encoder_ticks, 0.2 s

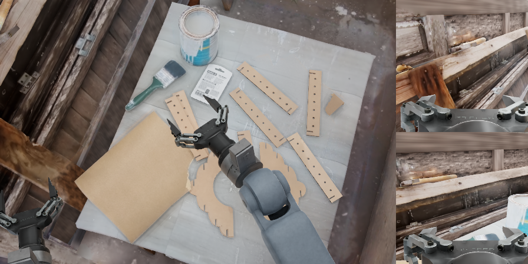R joints -73 82 31 114 7 -24 -8, 546 -197 154, 95 17 -26, 18 -98 -1, 103. L joints 75 -79 -31 -114 -8 24 6, 540 206 140, 95 -15 -28, -17 -99 -3, 103. Camera 91 -7 1215, 34 -17 -93, -44 -90 0
1215,2979,2404,3345,2128,1779,1958,103,2898,1149,1696,748,1957,2319,2118,103

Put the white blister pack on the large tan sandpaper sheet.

1239,2939,2419,3333,2153,1736,1906,103,2898,1149,1696,748,1957,2319,2118,103
